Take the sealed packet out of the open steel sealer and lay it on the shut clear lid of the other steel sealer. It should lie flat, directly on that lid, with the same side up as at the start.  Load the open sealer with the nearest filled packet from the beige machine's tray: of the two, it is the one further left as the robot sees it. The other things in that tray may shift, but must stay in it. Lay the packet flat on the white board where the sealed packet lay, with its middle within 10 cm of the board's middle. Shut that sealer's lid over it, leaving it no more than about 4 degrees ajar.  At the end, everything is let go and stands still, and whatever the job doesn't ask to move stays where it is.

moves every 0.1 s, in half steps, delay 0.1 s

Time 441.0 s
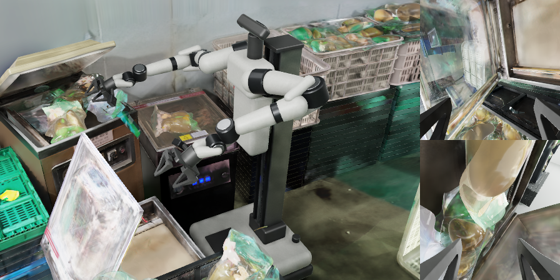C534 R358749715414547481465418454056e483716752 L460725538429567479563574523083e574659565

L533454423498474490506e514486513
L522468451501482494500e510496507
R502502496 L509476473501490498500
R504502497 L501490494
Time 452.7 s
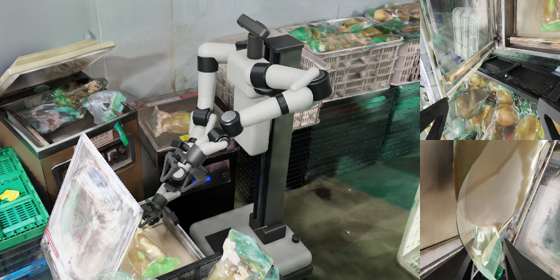C534 R429804565445541427496411454032e489745670 L466717523438571467563570533089e576655568

R514512536506502496513
R526498548506502496500
R532498567507504495500
R531506577510506494500
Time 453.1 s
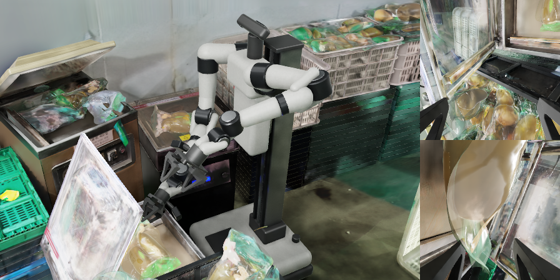C534 R433796568445538425497410456049e491749680 L466717523438571467563570533089e576655568

R525490572510508494500
R517476566509510491500
R498450559508514488500
R486438557507518486500
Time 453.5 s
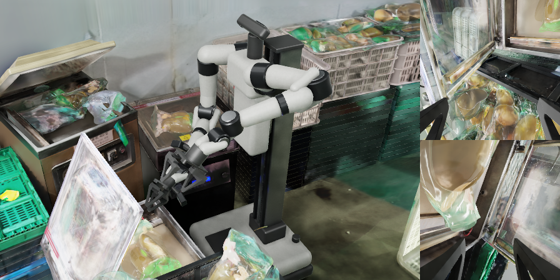C534 R436784577443540429493411456049e492752694 L466717523438571467563570533089e576655568

R477428553508520484500
R473422547508520484500
R465414536508520484500
R462410528508520484500
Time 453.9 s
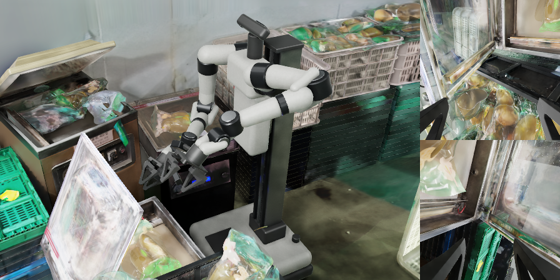C534 R431762584438546437479412457049e489750698 L466717523438571467563570533089e576655568

R456410518507520486511 L496496498
R450406511504520487511 L491494496501500498500
R443402503504522487517 L476484486503496495500
R442402496503522484512 L462476473504492491500
